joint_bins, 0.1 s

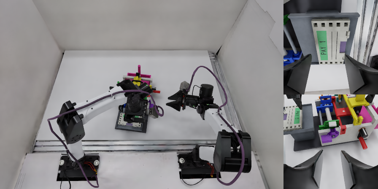R joints -4 71 33 4 -72 -32, 274 -164 162, 31 94 -17, 95 -31 -1, 32. L joints -55 105 94 -74 6 44, 203 34 139, -3 -14 -99, -99 16 1, 65. Camera -170 -14 946, 53 -1 -85, -1 -100 0

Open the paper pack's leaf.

128 128 128 128 129 128 89 128 128 126 130 128 128 178
